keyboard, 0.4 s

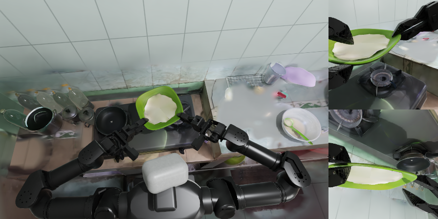R 79 970 399, -71 45 54, -38 -89 25, 4. L -104 966 355, 64 45 62, -32 89 -32, 40. Camera 1406, 0 91 41, 100 0 0

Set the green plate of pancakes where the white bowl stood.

R> d1 x4 L> a17 r12 s16
